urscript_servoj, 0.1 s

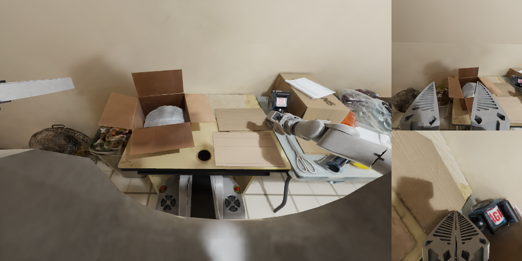R joints -88 -66 -21 -110 8 -31 3, 379 -379 17, 84 2 -54, 48 -49 73, 0. L joints 139 8 -139 -167 -141 65 3, 15 338 416, 94 1 -35, 2 -100 2, 119. Base. Head 0 45. Camera -240 24 550, 70 1 -71, 1 -100 0
servoj([-1.5333, -1.1530, -0.3600, -1.9133, 0.1423, -0.5327, 0.0457]) # right
rq_move(255) # right
servoj([2.4227, 0.1434, -2.4265, -2.9198, -2.4588, 1.1401, 0.0527]) # left
rq_move(2) # left
set_base([0.000, 0.000, 0.0000])
set_head([0.0000, 0.7895])

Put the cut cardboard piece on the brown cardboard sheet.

servoj([-1.5382, -1.1541, -0.3590, -1.9056, 0.1447, -0.5286, 0.0446]) # right
set_head([0.0000, 0.7866])
